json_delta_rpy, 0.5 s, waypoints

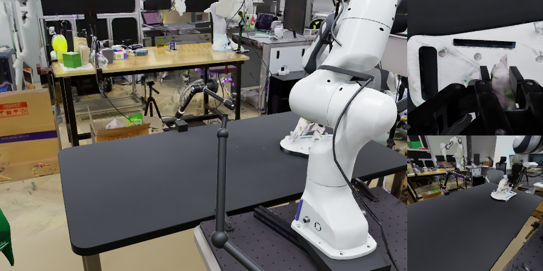R 468 -319 125, -1 1 -100, 1 100 1, 21. Camera -706 570 676, 87 -28 -40, -31 -95 0

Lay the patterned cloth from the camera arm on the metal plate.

{"arm": {"position": {"x": -1.2, "y": -3.1, "z": -15.9}, "rotation": {"roll": -0.6, "pitch": -0.2, "yaw": -0.2}, "grip": 0.00}}
